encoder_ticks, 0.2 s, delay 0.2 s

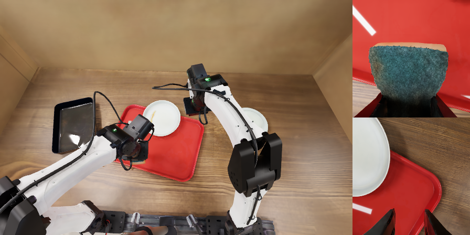R joints 20 113 100 -62 -1 7, 412 -95 148, 24 11 -97, 24 -97 -5, 27. L joints -34 83 56 -55 -8 -35, 239 117 107, 20 1 -98, 6 -100 0, 39. Camera 20 -43 797, 49 3 -87, 4 -100 -1
2273,3334,3188,1342,2039,2122,27,1664,2989,2690,1427,1959,1648,39

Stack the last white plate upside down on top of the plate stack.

2269,3427,3234,1363,1939,2208,26,1664,2989,2690,1427,1959,1648,37
